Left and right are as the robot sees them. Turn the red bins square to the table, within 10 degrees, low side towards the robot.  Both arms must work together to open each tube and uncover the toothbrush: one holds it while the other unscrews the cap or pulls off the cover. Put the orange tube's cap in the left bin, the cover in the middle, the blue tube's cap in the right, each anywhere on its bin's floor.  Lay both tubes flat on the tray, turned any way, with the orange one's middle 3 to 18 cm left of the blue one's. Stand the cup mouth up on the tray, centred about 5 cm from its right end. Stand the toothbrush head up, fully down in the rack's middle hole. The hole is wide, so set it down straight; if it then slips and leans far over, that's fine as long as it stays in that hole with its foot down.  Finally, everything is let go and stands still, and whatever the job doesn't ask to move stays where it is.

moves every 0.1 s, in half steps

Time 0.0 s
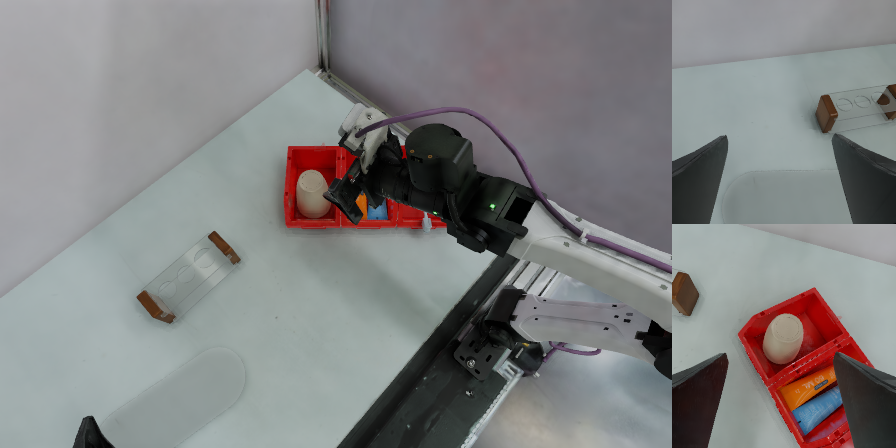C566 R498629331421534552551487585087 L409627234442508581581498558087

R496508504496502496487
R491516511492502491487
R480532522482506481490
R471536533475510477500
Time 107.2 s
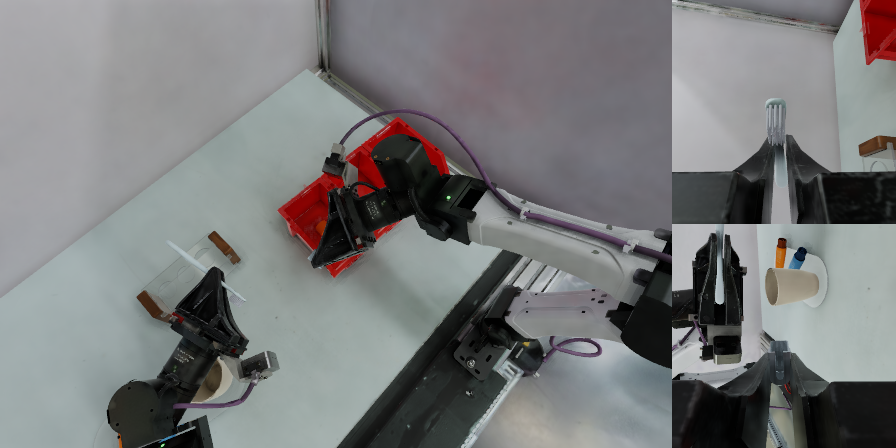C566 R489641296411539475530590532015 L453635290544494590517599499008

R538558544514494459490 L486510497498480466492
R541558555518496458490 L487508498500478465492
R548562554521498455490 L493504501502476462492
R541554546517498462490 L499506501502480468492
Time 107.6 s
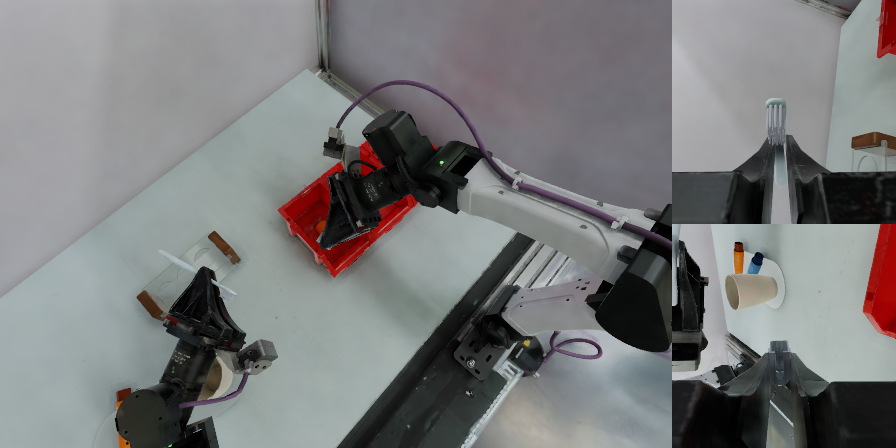C566 R492645306419555480543579543015 L449635290532488594532595501008

R545554556520500460490 L497508500501478463492
R548558559520498457490 L492506500501474460492
R540550551517498462490 L493506498501478466492
R544552558520500460490 L493508498501476463492
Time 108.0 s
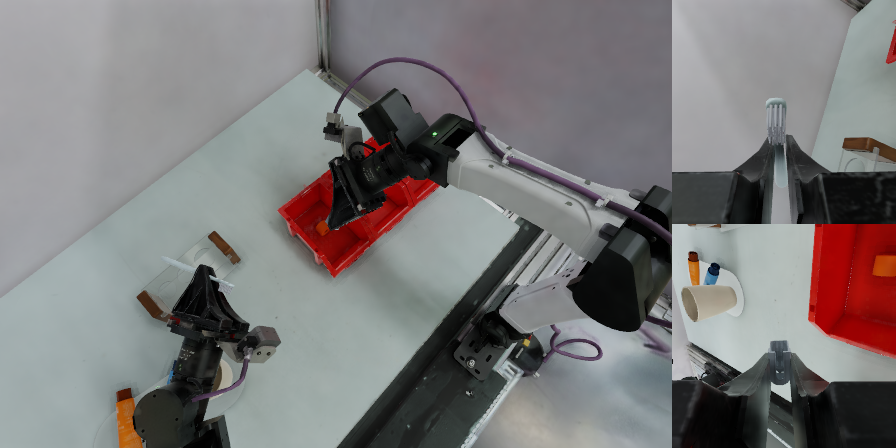C566 R496648316428568488554566552015 L448635292519484597547588505008

R548552559520500457490 L490508498501474460492
R541544552517500462490 L492510497502478468492
R545546562520502460490 L493510498502476465492
R549552564520502457490 L490510498502474462492
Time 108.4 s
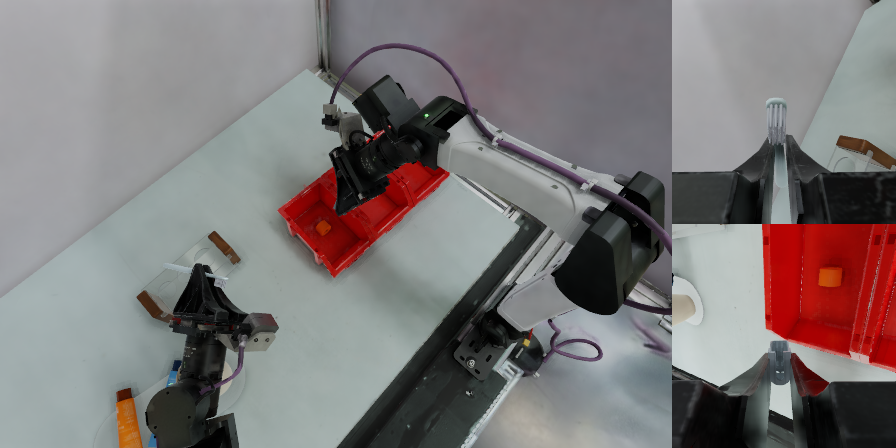C566 R499652325438579498562550560015 L445635293506482598559580511008

R544544552517502462490 L493508498502478468492
R545546562518502461490 L493506498502478465492
R551546565521502458490 L489504500502474462492
R542540556517502462490 L492502500502478468492
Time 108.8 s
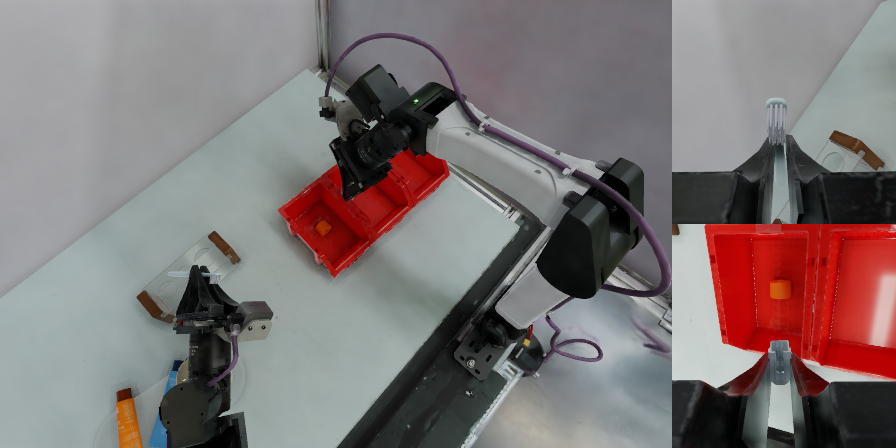C566 R503655336450586509568533565015 L443637293491483598569570518008

R546542564520502460490 L493500504502476465492
R548544562520502460490 L491492505504476463492
R545540556518502464490 L491486505505478468492
R545538554517504465490 L493484507507478466492
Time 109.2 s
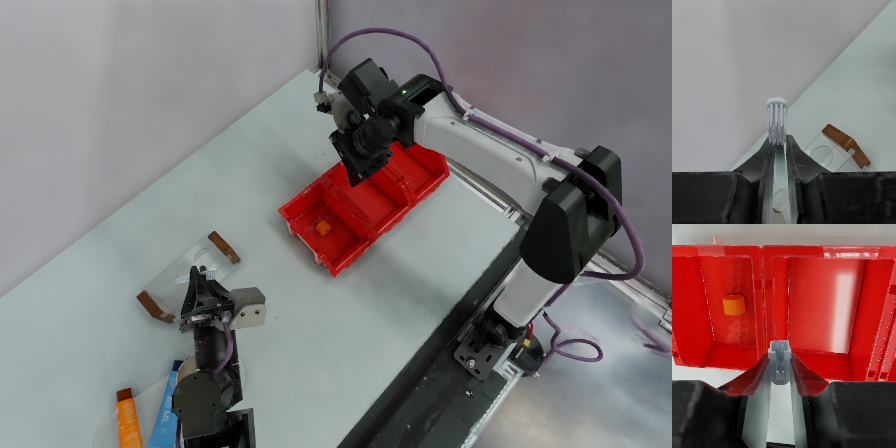C566 R506658345463591519572515568015 L442638293478486597577559526008

R541534546514504468490 L491486505507478466492
R536528543512504472490 L494484505507478469492
R529526528505504479490 L494484505507476463492
R527524513500504483490 L493486507505472459492
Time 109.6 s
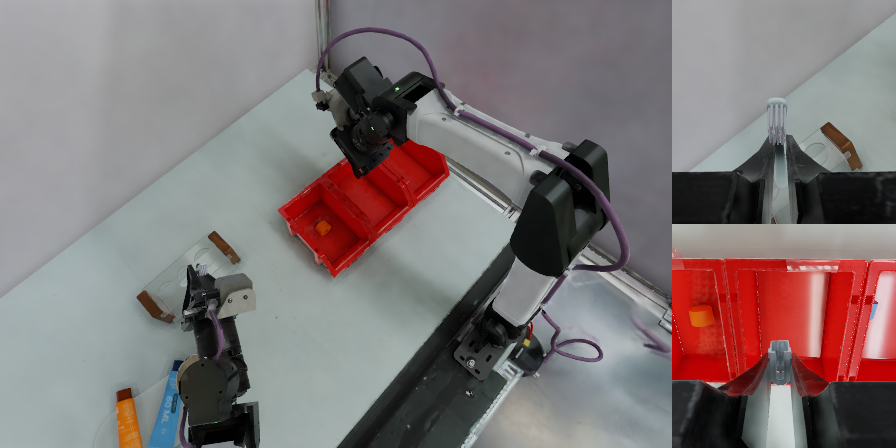C566 R508660350471592526572504569015 L440639294467490594581548534008

R521520505497504489490 L490486507506470453492
R518518502496504490490 L490486507506468451492
R517518500495504491490 L489490505504466449492
R516518499495504491490 L489494503504466449492
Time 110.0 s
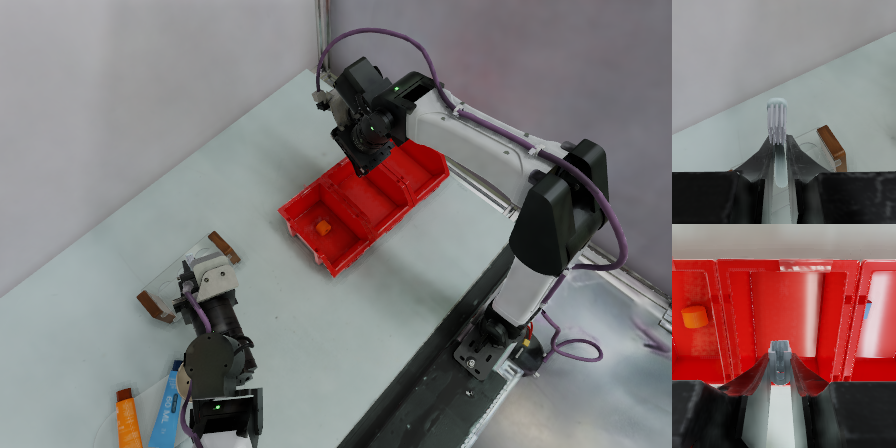C566 R509660351472592527573502569015 L437638296451497587583530547008

R516516499495502494490 L490496501504466449492
R511512497495502494490 L492502500503466451492
R507506496 L497508500501472458492
R503504494 L500510500500478465492
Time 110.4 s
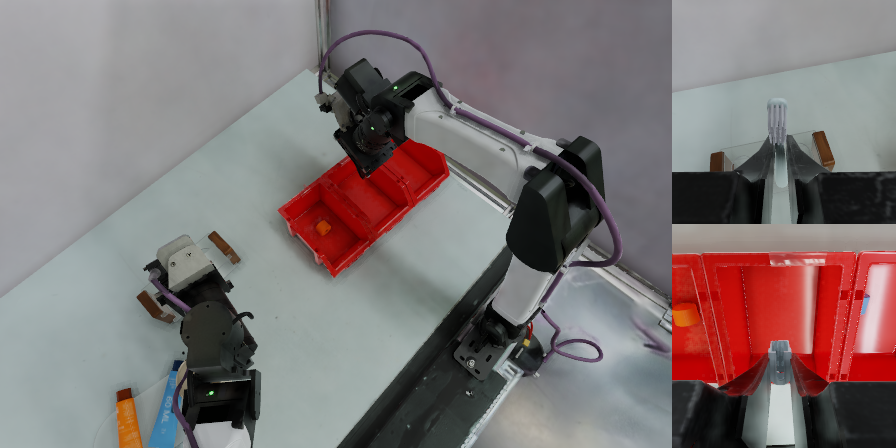C566 R511662351476594525574501568015 L434636297437509577578508562008

L507518499498486477492
L510516499496492487492
L511508500497496494492
L513498502
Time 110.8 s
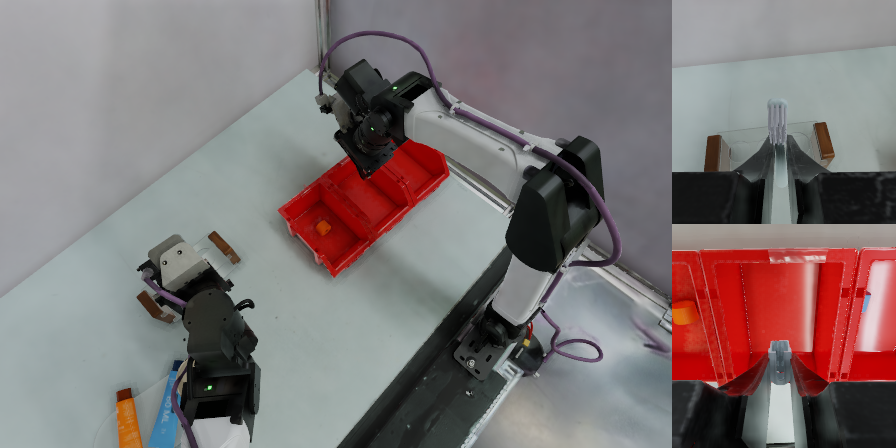C566 R511663351476594525574501568015 L433639296434516574575504566008

L513490505
L514488506
L513486505
L507490504
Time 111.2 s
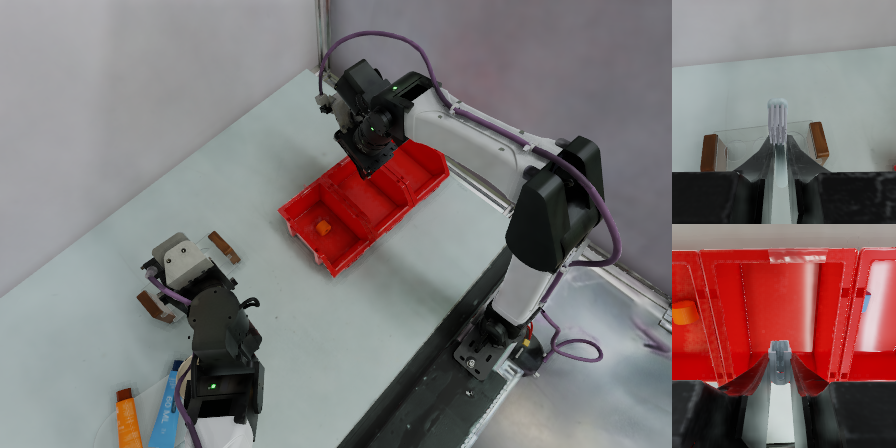C566 R511663351476594525574501568015 L435638296435515574575503566008

L501496501
hold
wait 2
R500520500 L484500504500494500492
R500544500499500499490 L469502508500486500492
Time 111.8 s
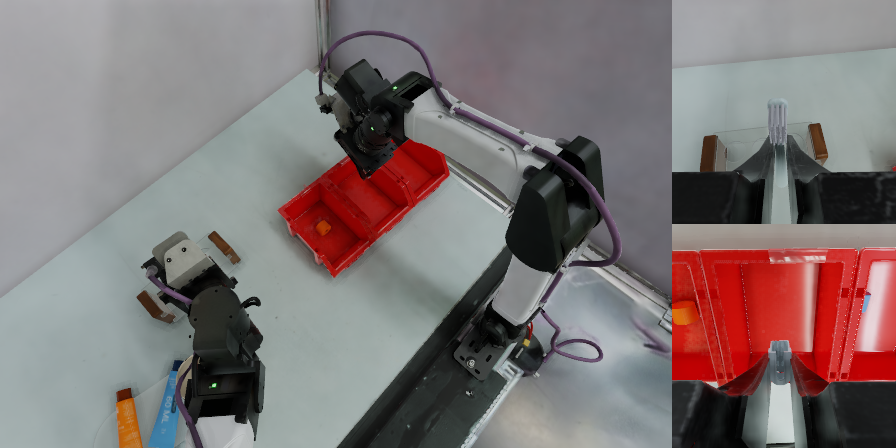C566 R511663351476594525574501568015 L434637297434515573574503567008

R500572500 L447502514500476500492
R501594499496498496490 L436506514500470500492
R500586500 L439510505499472499492
R494578505 L436514500499472499492
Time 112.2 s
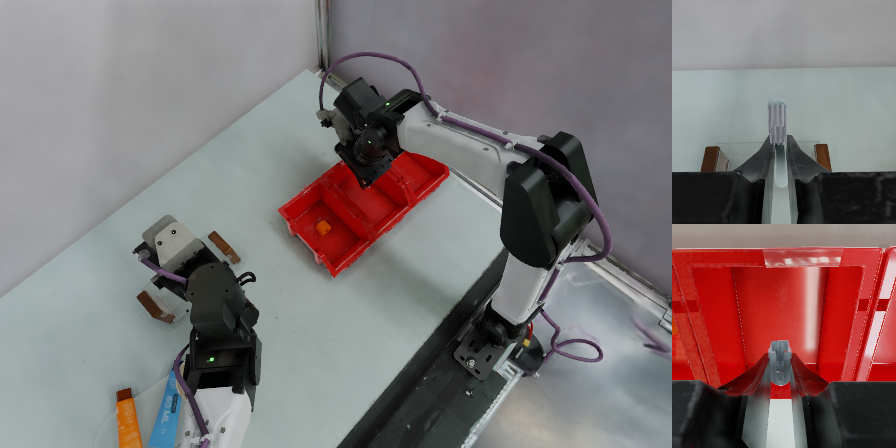C566 R512673350478595523574501568015 L429637301426513566567502574008

R493564507 L442516497497476500492
R494558508 L446516501497478500492
R497556506 L450518500497480500492
R497546503 L462514498497484500492
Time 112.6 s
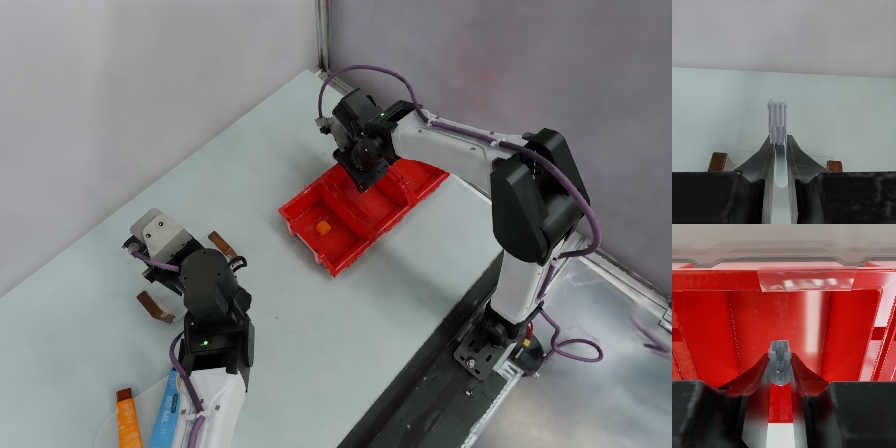C566 R511679351477595523574501568015 L423639303420513559560502580008

R500542500 L468512495497490500492
R500538500 L473512495497492500492
R503540497 L475512496499494499492
R503542497 L475514496499494499492
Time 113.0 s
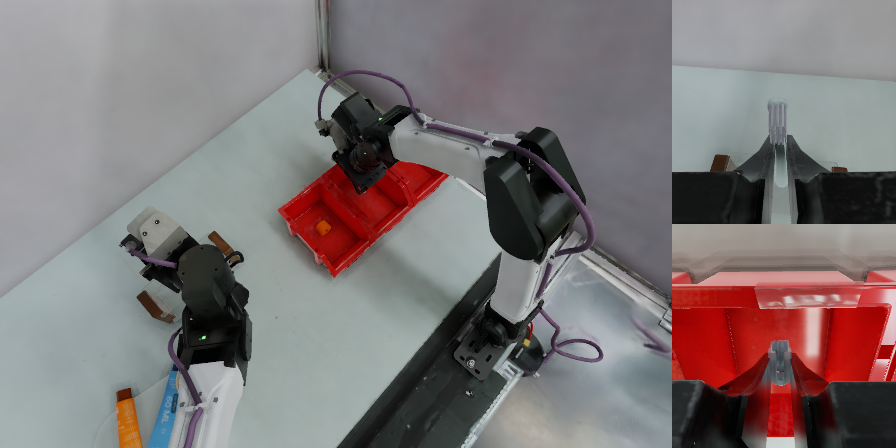C566 R510682352477594524574501568015 L421640303419513557558503581008

R504542496 L475516496
R504540496 L476514498
R506534495 L479510498
R506528495 L482506498
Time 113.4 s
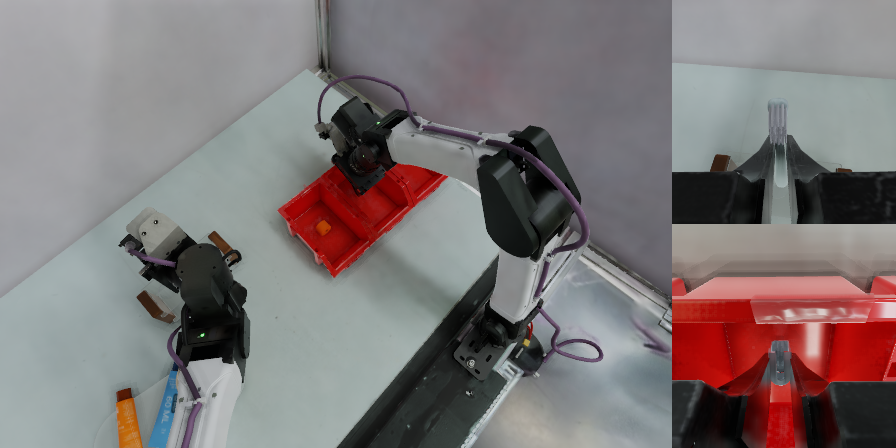C566 R510684353477594524574501568015 L420642303419514556557503582008

R506524492 L483502497
R506524492 L485500495
R507524490 L486500497
R509524492 L492500500
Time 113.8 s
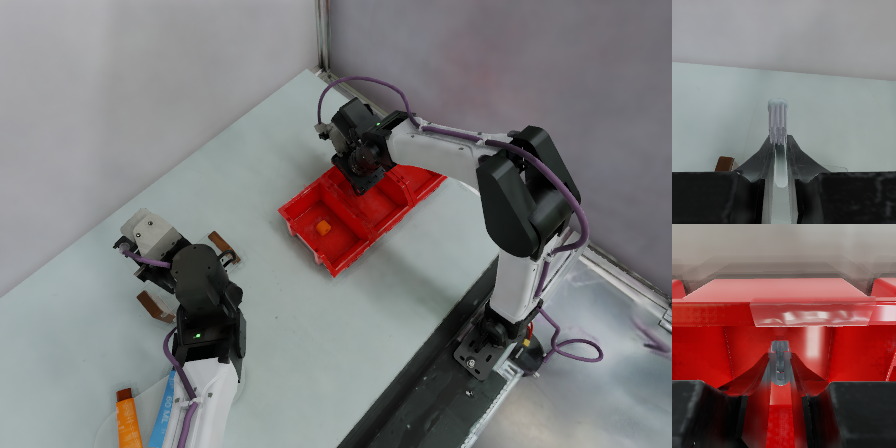C566 R510685352477594524574501568015 L418642302418514555556503583008

R509520492 L499500501
R504512496
hold
hold
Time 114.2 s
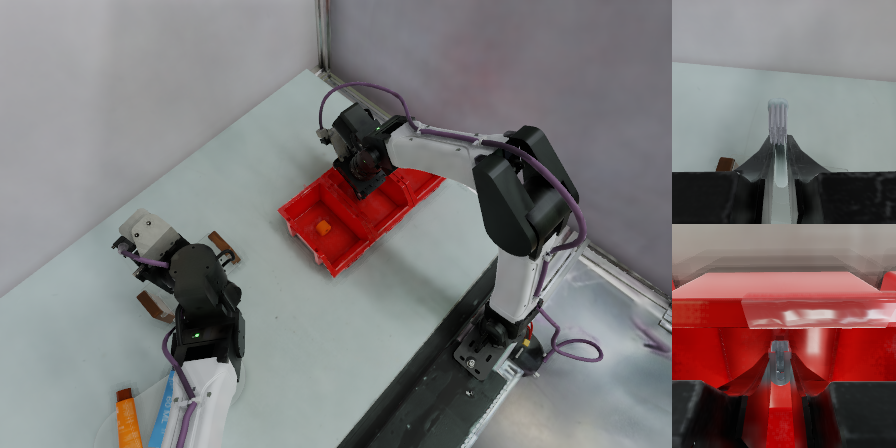C566 R511687352477595523574501568015 L417642303418514555556503583008

hold
hold
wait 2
R500498500500500500518 L503506500
R500498500500500500518 L503512500
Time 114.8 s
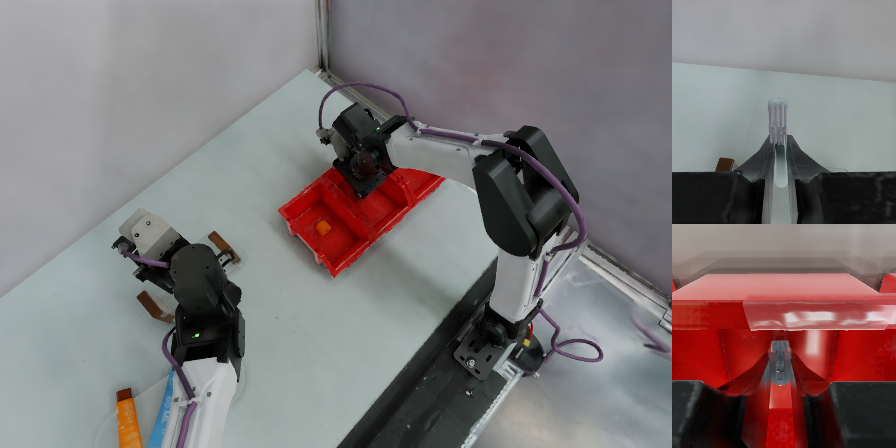C566 R511687352477595523573501568023 L417642303418514555556503583008

R500498500500500500516 L504528499
L506544497
R500488500 L506564495
R500478500 L506582492493500498492
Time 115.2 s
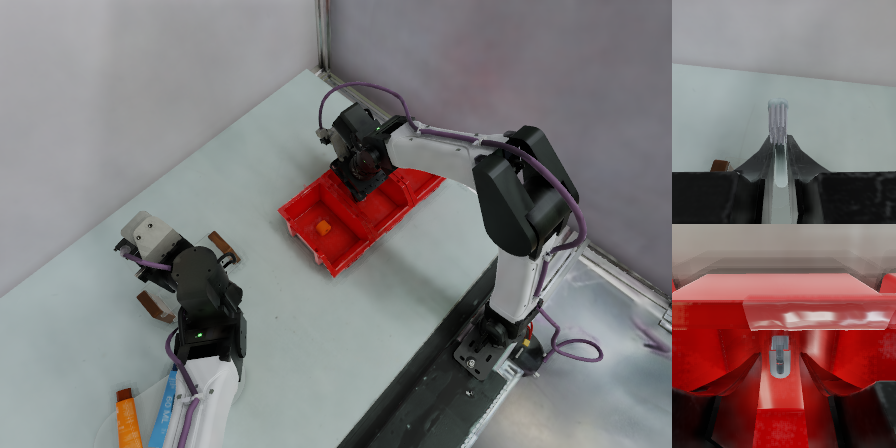C566 R511687352477595523573501568032 L417644303418512555556501583008

R500448500 L505588490492500500492
R500418500 L503584492
R497408503 L502568490
R496390504 L502552490
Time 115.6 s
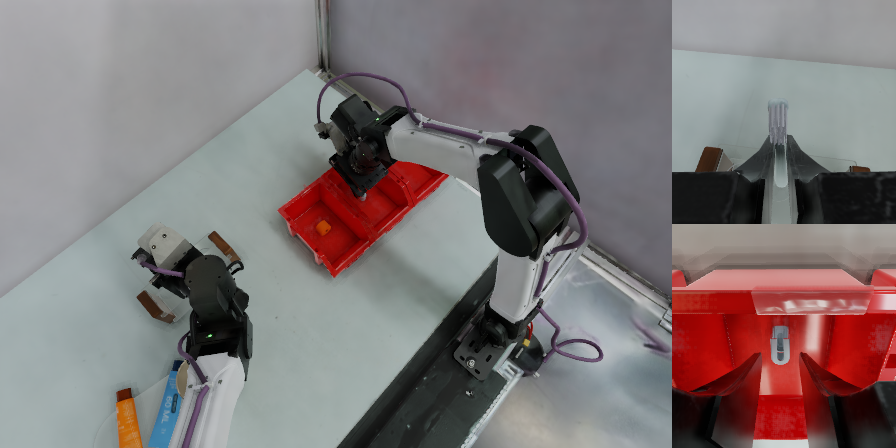C566 R510682352478595522573501568032 L417654303418513555556502583008

R501382499 L503540489
R503378497 L505534490
R504386496 L505536487
R507400490 L505540487494500500492
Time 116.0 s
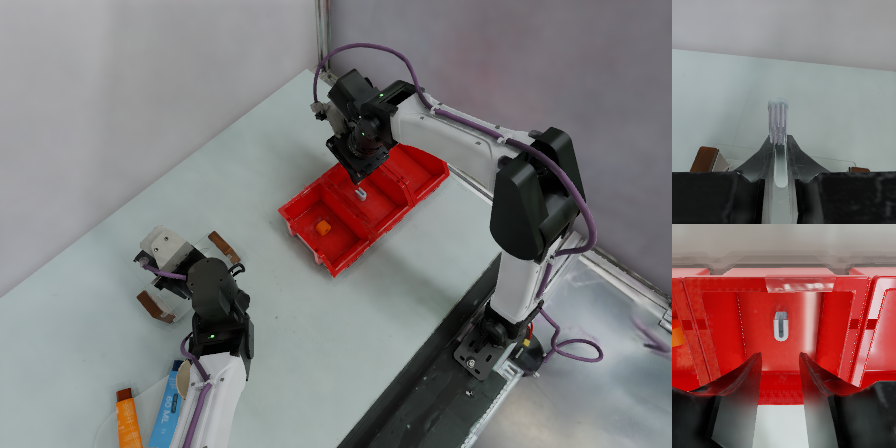C566 R509669353478595523573501568032 L417655304418512555556500583008

R509426489 L503540486492500500492
R510446488 L503536486492500500492
R507460490 L503532486492500500492
R506462495 L505530487492500500492
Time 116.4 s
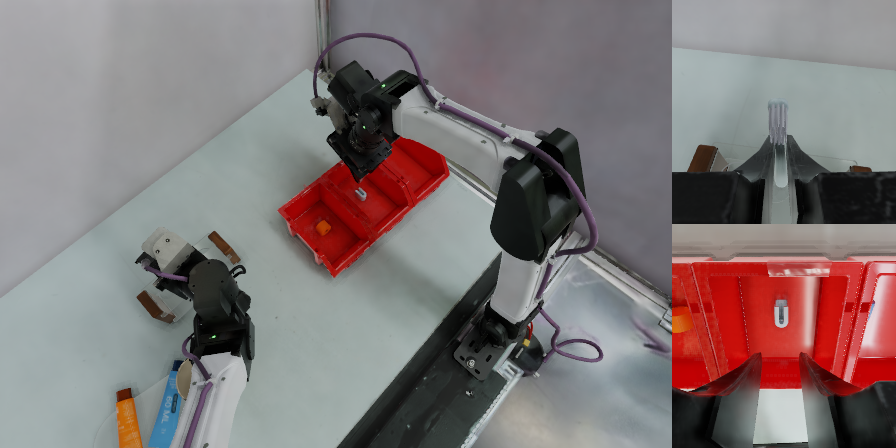C566 R510666352479595521573501568032 L417656304418512556556500583008

R501462499504500504500 L505530487492500500532
R500460500504500504500 L503530486490500498532
R500462500505500506500 L502528487492500500528
R499472501504500504500 L500518492494500500500
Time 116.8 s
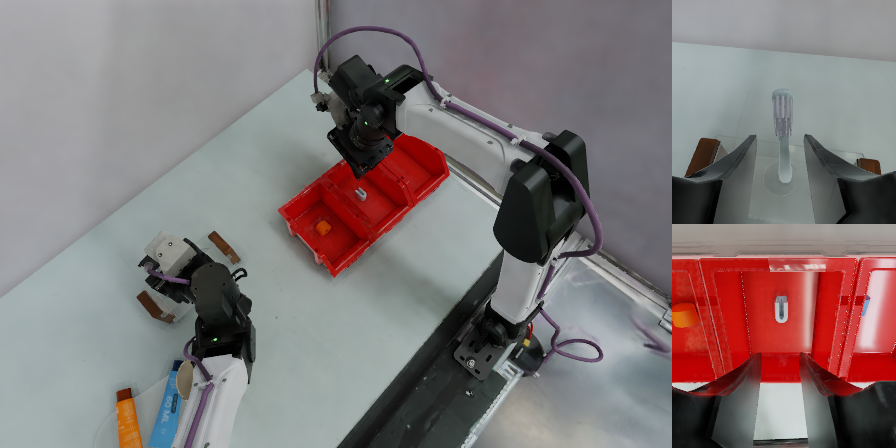C566 R510662352478595523573501568032 L418659302418513555556502583039

R500486500 L502510496
hold
R499508499
R499510499 L506492495
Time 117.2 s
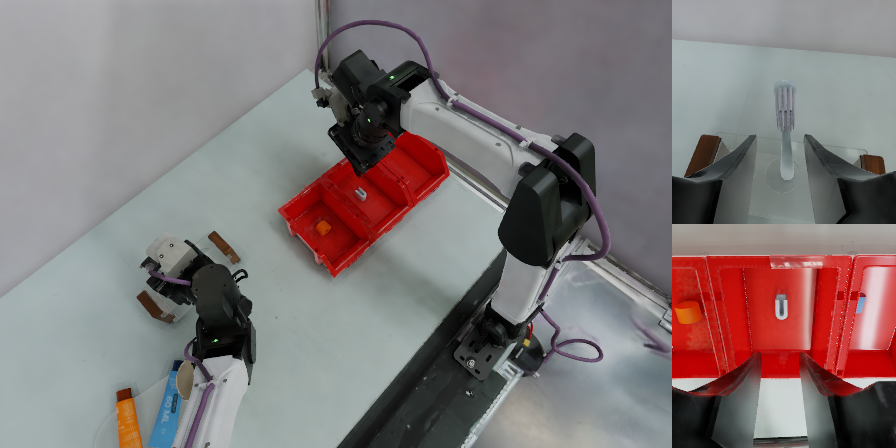C566 R510660352477594524573501568032 L418660302418514555556502583039

R499510501 L513486490
R499510501 L532466478
R499510501 L550442469
R497510500 L549432470
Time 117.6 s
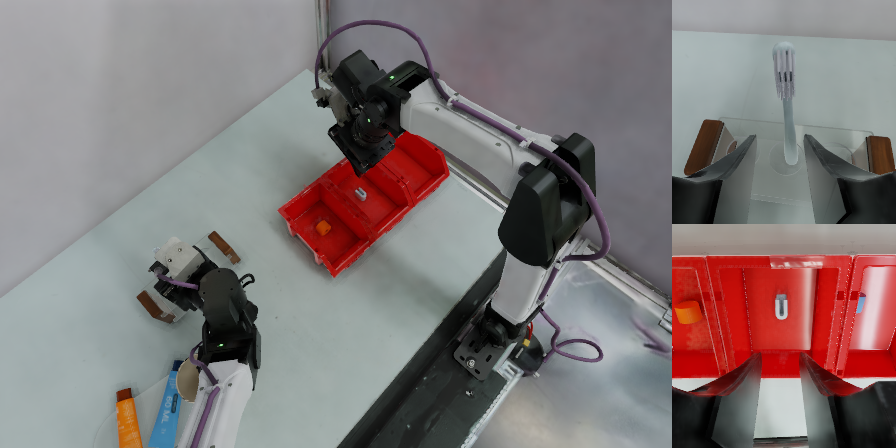C566 R510660352477594524573501568032 L421662299418517555557506582039

R499510501 L552412467506498500500
R499510501 L543414467508496500500
R499510501 L541432462504494499500
R499506501 L539444463
